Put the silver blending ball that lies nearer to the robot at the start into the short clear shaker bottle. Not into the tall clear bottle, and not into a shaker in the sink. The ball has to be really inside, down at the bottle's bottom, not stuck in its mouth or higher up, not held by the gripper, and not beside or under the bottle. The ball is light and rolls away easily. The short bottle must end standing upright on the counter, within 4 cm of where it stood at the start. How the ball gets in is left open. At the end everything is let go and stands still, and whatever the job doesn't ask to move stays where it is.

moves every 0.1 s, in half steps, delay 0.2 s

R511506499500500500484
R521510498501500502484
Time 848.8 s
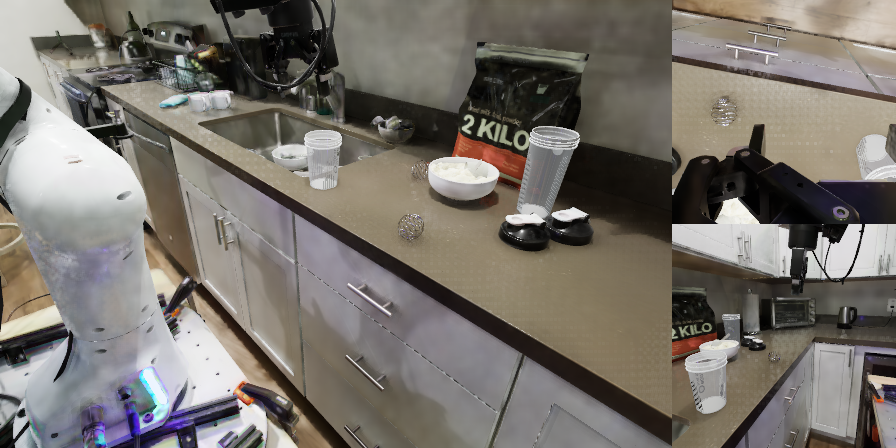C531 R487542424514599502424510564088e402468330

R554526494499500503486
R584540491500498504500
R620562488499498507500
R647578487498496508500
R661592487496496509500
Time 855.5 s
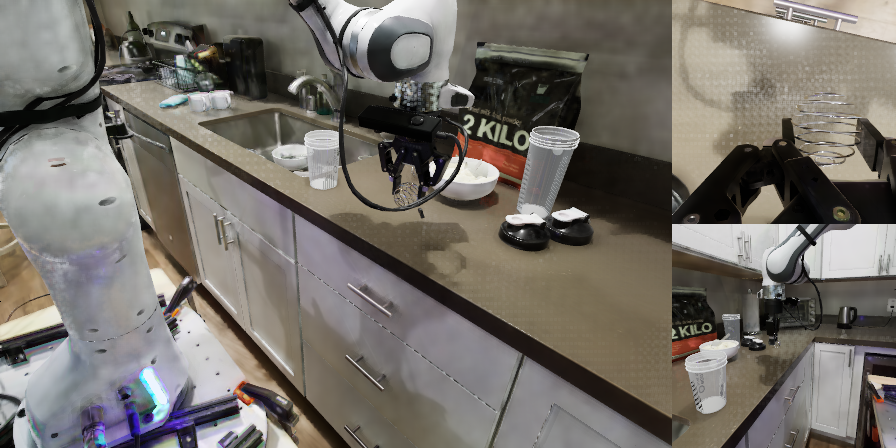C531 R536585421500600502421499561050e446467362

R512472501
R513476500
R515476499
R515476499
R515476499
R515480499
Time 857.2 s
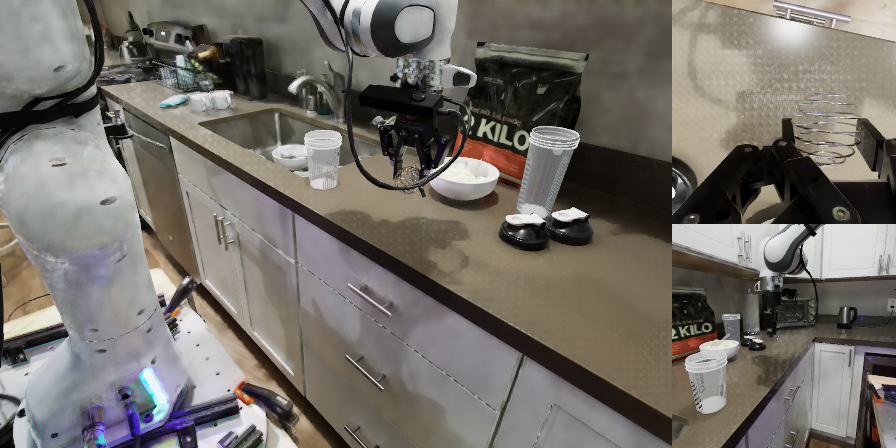C531 R536580422500600500421500562050e445466361

R493482513
R479460534500498500490
R460442553500496500490
R434426585500492500490
R414416607500490500490
R400420622500488500490
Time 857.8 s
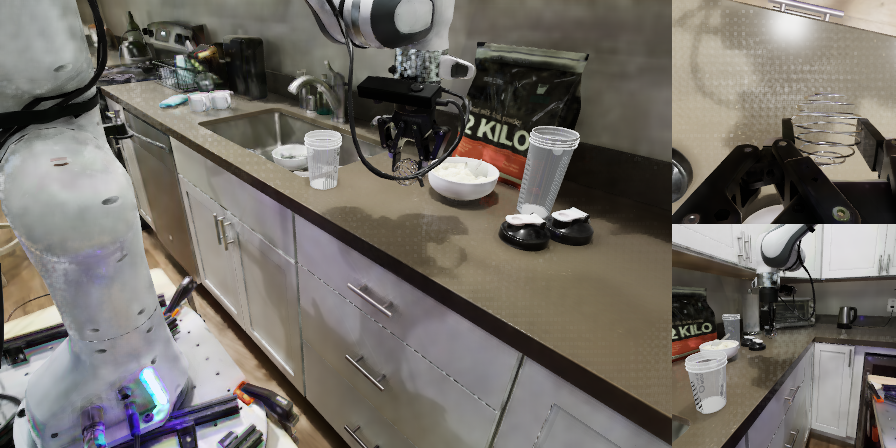C531 R534575428500600500420500560050e443466362

R394430629500486500490
R394446632500486500490
R395460634498486501490
R400476631498486501490
R408490629498486501490
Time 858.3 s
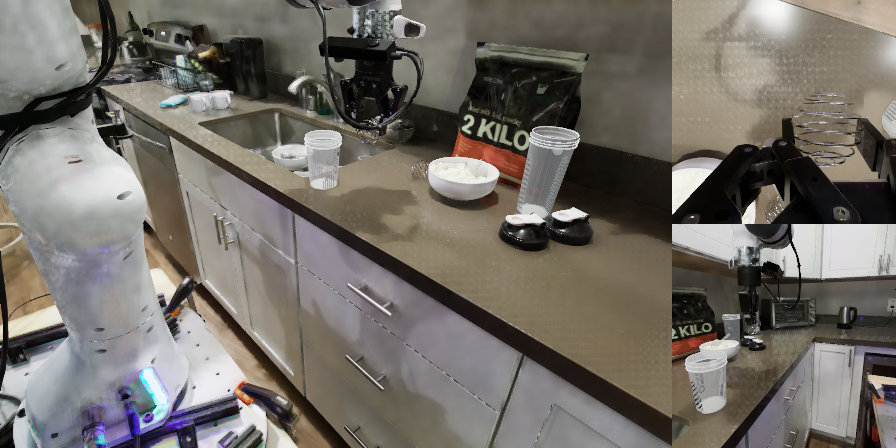C531 R514562454500600501415500553050e440466364

R421508619498486501490
R430518610496488502490
R441528593496490502490
R449532582498492501490
R462532564498494501490
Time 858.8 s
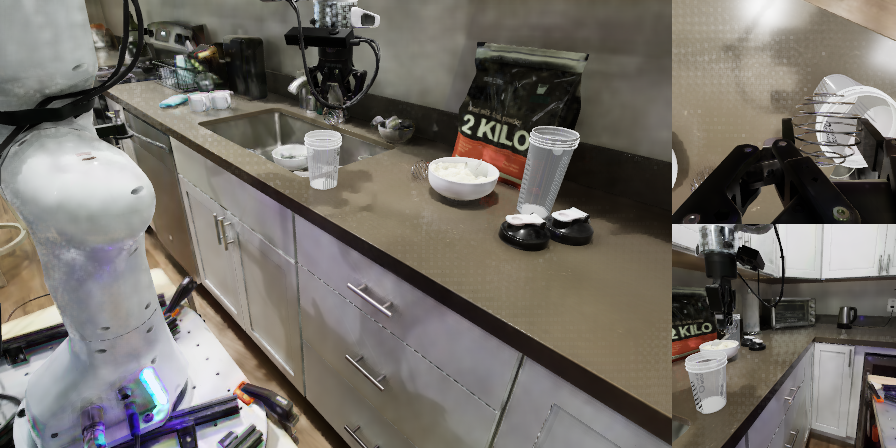C531 R498562475501600500411501546050e441468372

R469532553
R481524540
R486520533
R491510525
R494504519
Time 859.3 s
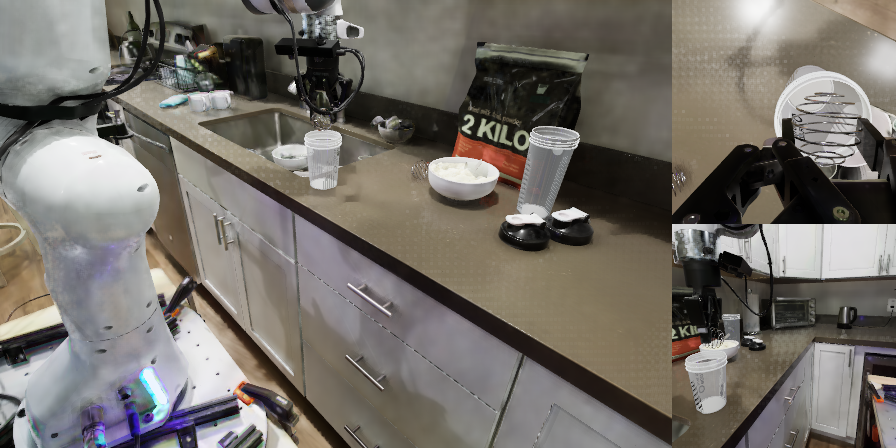C531 R493568483500600498410501544050e443471378

R493500517
R495500516
R494500514
R494500514
R493500513
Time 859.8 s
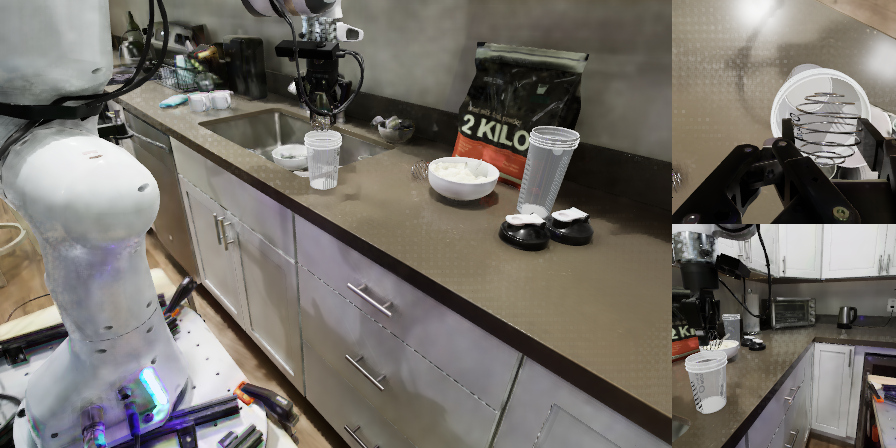C531 R493569483500600498410501544050e444471379

R496502509
R498502505
hold
hold
hold
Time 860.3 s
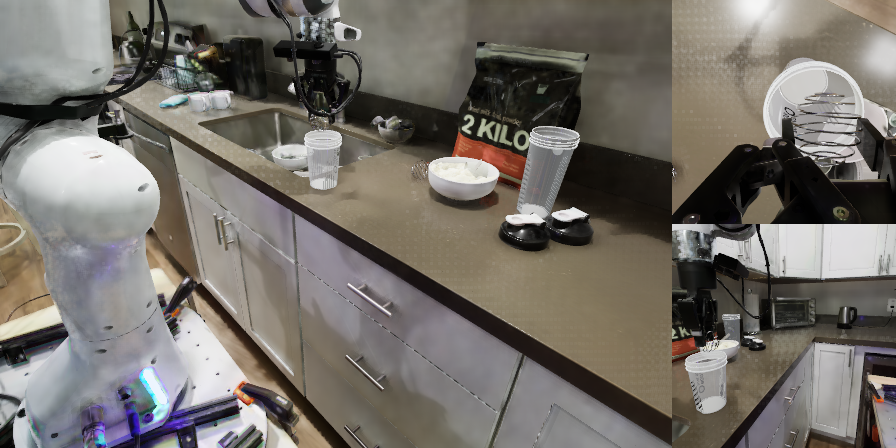C531 R492569485500600500410500543050e444471379

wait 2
R502504499
R502510499
R504514500
R504518498
R504520498
R503518496
R503518496
R502520495
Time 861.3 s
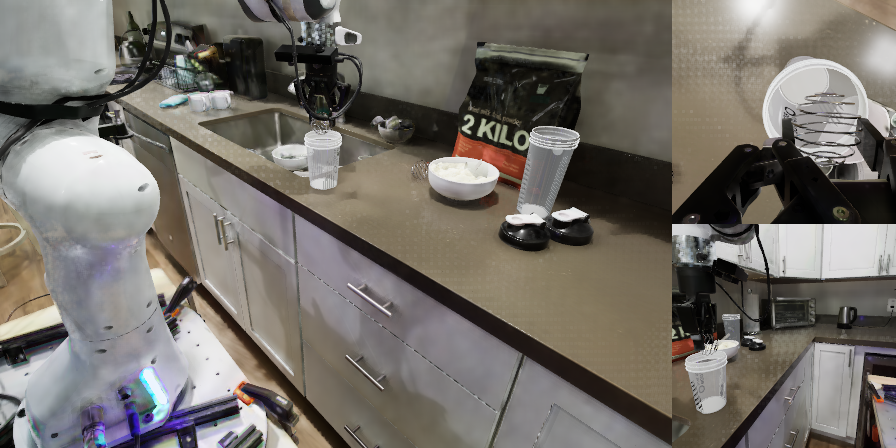C531 R492572486500600500410500543050e445472380

R501518493
R501520493
R500520491
R499518489
R499520489
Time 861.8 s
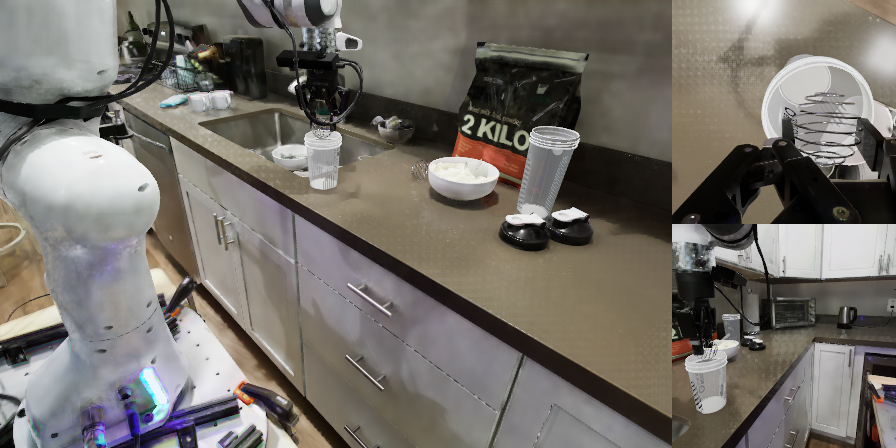C531 R493574487500600500410500543050e446473381

R499522489
R499520489
R498520488
R498522488
R498520488
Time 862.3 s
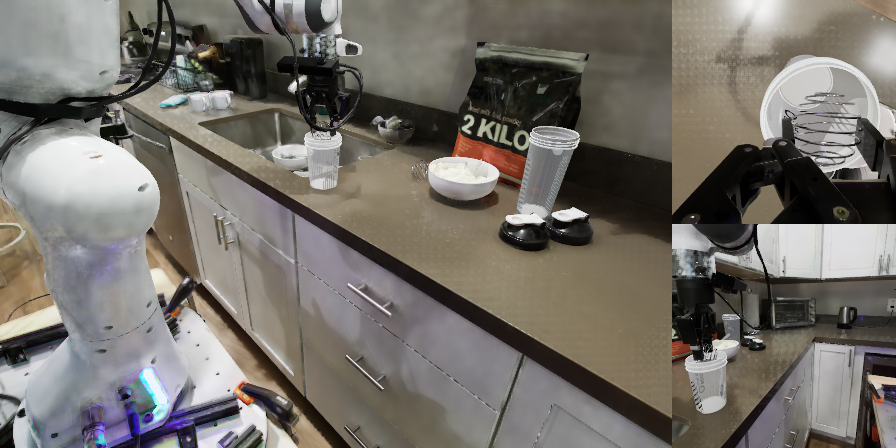C531 R493577487500600500410500543050e446473382

R498520488
R499522489
R499518489
R499518489
R499516489
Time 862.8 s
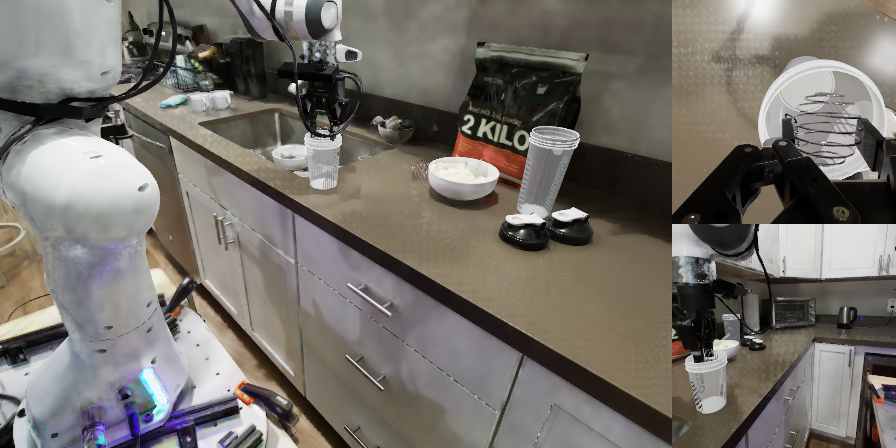C531 R493580487500600500410500543050e447474383

R498512488500500500514
R498508488
R498506488
R498504488500500500496
R498504488
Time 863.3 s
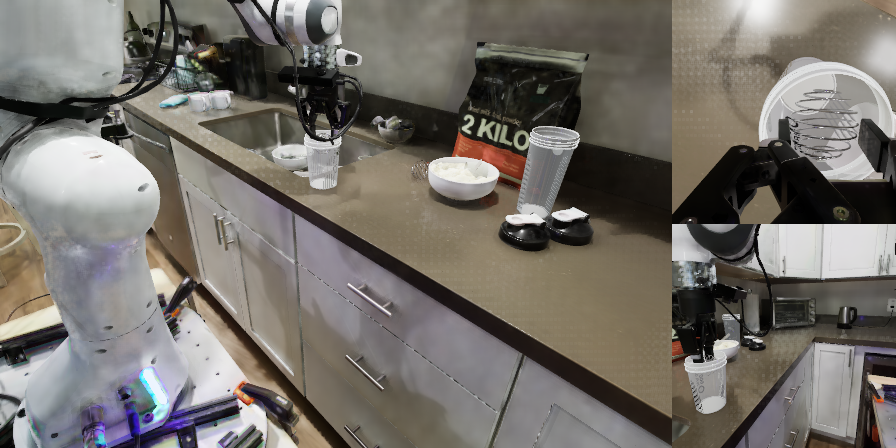C531 R493582487500600500410500543056e447474384

R498504488
R498504488
R501498488
R501494493
R500500500
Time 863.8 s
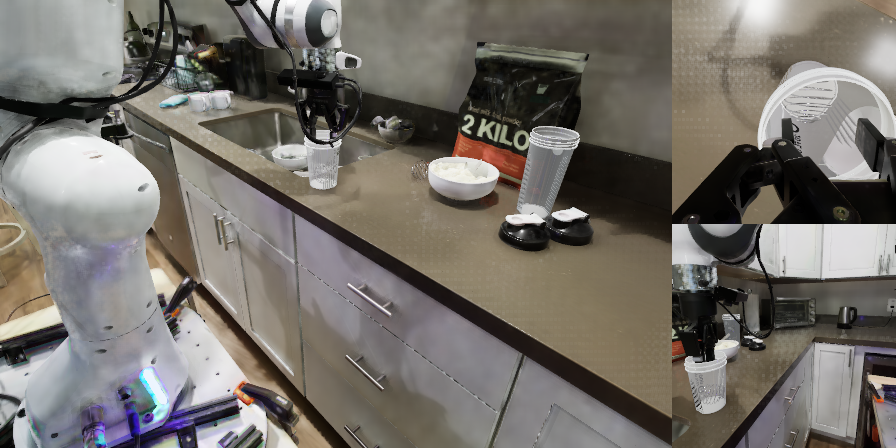C531 R493584486500600499410500543051e447474383

R500500500
hold
hold
R501494502
R501486502
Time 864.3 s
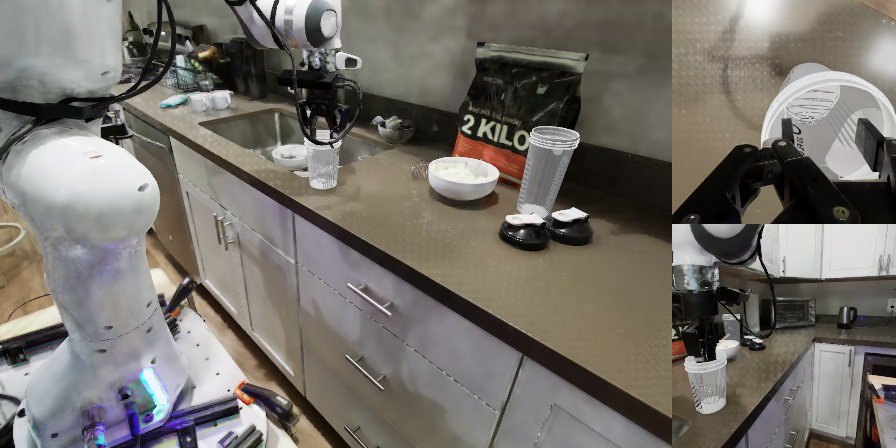C531 R493583485500600500410500544051e447474383

R501474502
R498466501
R498454501
R497446499
R496436497
R495430498496500505500
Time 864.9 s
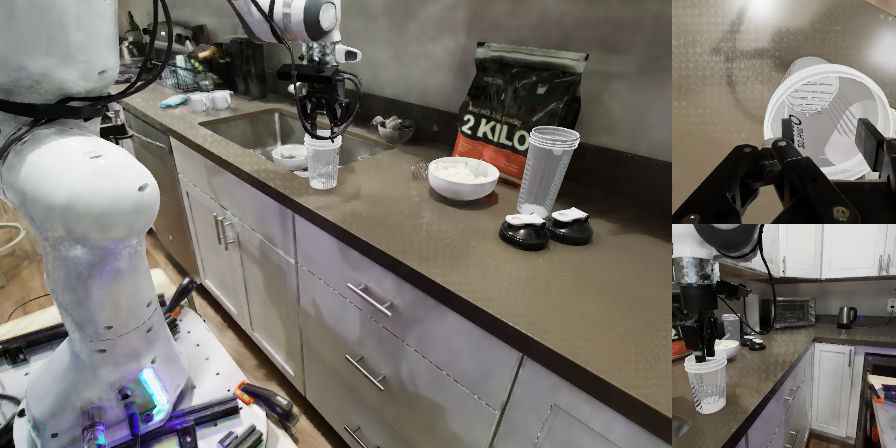C531 R493578486502600502410501544051e446473381

R496432500496500505537
R494436501497500506537
R492448502495500507535
R493458504495500507526
R491474505496500509517
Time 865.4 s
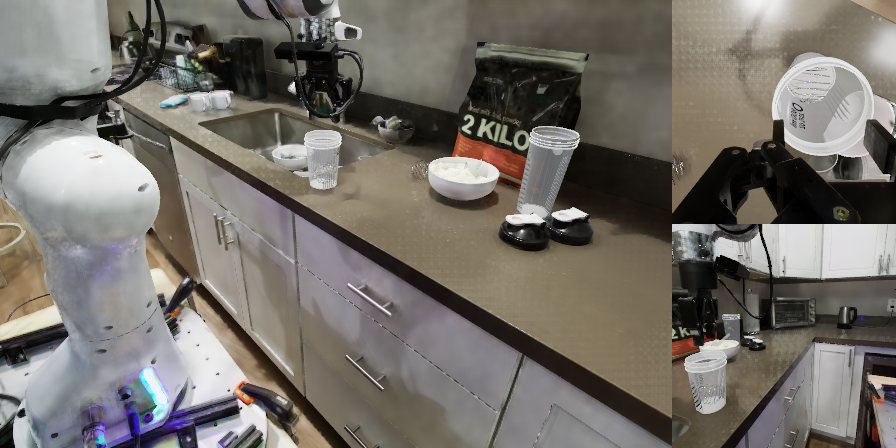C531 R494567485503600501410503544070e443471378

R491484505498498508509
R489492506498498508500
R489494506498498508500
R489494506498498508500
R489494506498498508500
R492494506497498506500
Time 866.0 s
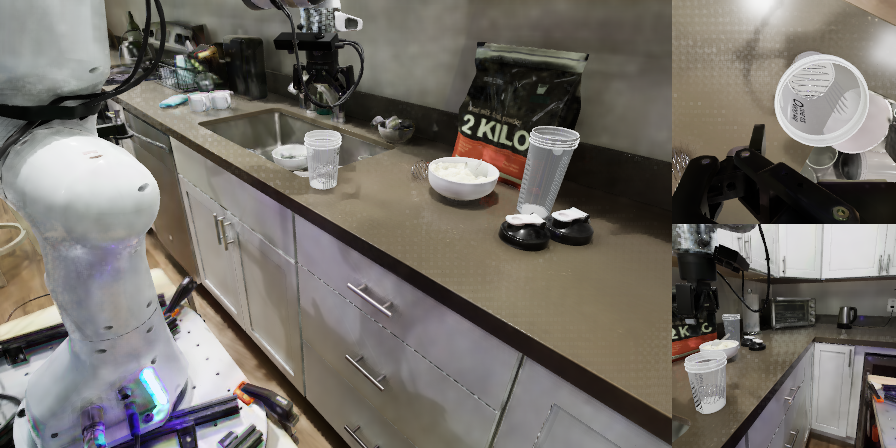C531 R494564485503600501410503544088e443471378

R495498507
R498502508
R499506507
R501508506
R500504504
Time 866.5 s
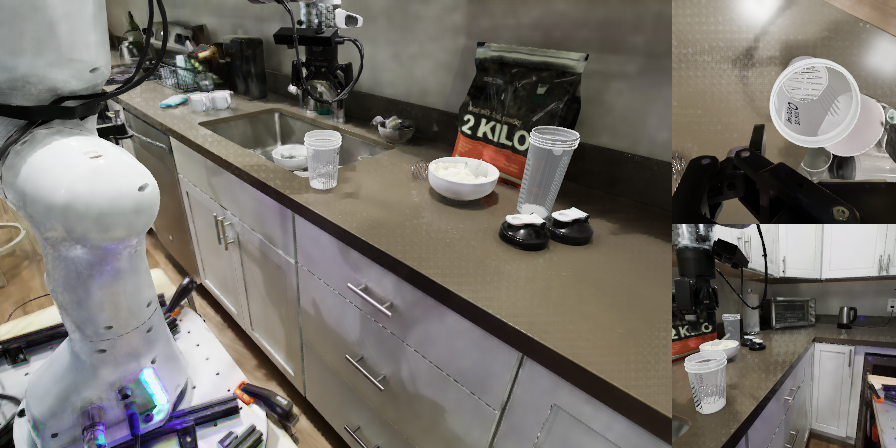C531 R493563485500600499410501543088e443471378

hold
hold
hold
hold
hold
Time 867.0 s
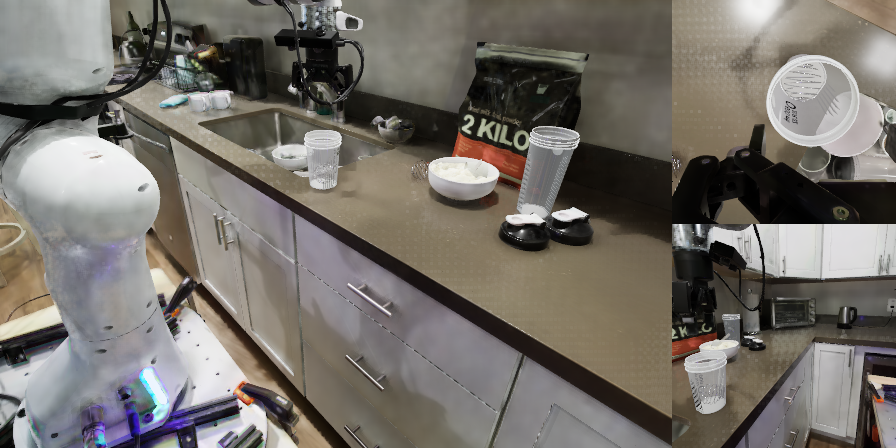C531 R493564486500600499410500543088e444471379

hold
hold
hold
hold
hold
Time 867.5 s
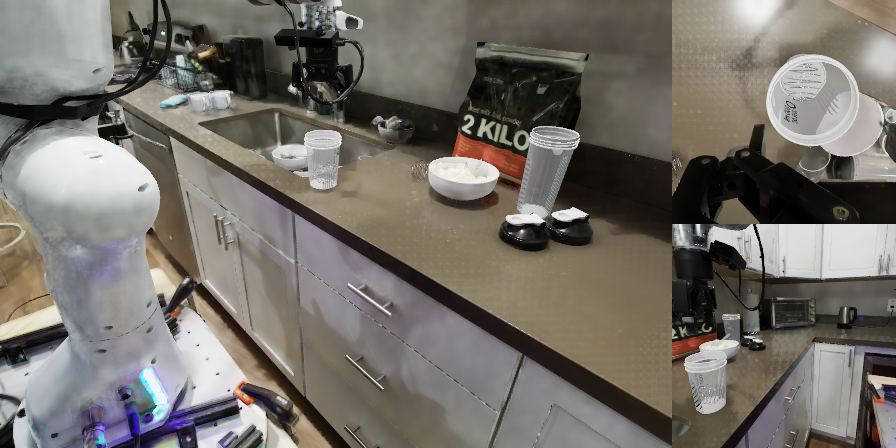C531 R493564486500600499410500543088e444471379

hold
hold
hold
hold
hold
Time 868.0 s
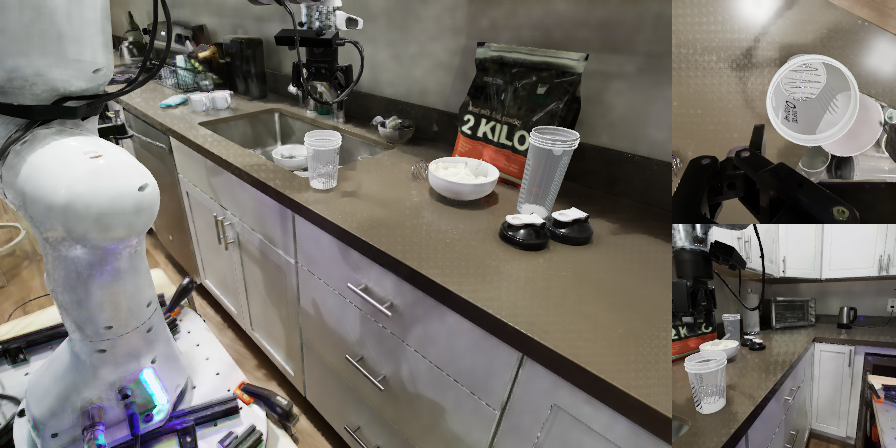C531 R493564486500600499410500543088e444471379

hold
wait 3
R501502497
R501502497
R501502497
done
